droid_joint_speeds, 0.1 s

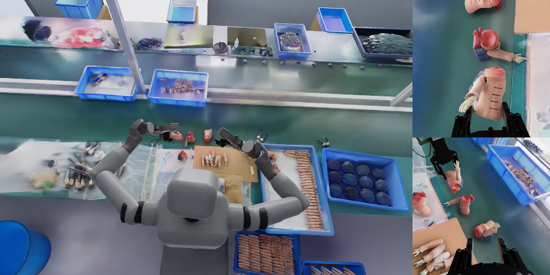R joints 36 57 -45 -110 32 31 25, 491 -105 170, 54 63 -56, 84 -47 28, 40. L joints -60 47 71 -75 -13 18 -52, 556 193 49, 31 -44 -85, -95 -13 -28, 48. Camera -167 -36 1328, 49 0 -87, 5 -100 2

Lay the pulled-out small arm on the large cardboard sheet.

[0.21, -0.34, -0.07, 0.31, -0.48, -0.11, 0.47, 0.45, 0.26, 0.09, -0.27, -0.48, 0.16, -0.06, 0.16, 0.92]
